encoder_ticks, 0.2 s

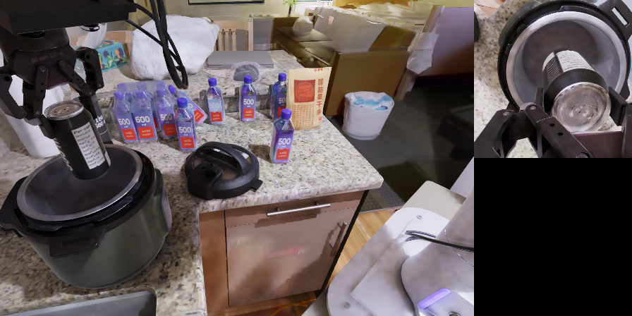R joints 31 17 10 -92 -2 110 22, 497 426 321, -2 2 -100, -34 94 3, 65. Camera 68 444 522, 61 -50 -62, -63 -78 0
2403,2243,2165,1000,2025,3302,2296,65

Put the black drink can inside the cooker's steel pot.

2421,2303,2160,1030,1995,3328,2340,25
